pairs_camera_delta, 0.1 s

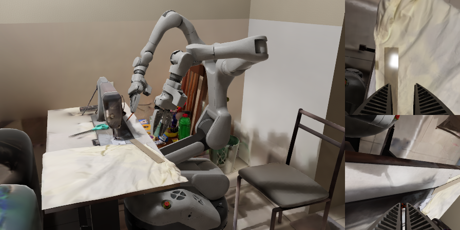R -226 -26 1771, -9 87 -49, 63 -33 -70, 5. L -68 77 1361, -33 93 14, -76 -17 -63, 35. Camera 974, 0 -94 -34

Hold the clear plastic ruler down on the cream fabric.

R: position x=+2 y=+7 z=+12 rotation rx=-0.4 ry=-7.0 rz=+7.0 grip=-4 | L: position x=+0 y=+0 z=+0 grip=+1
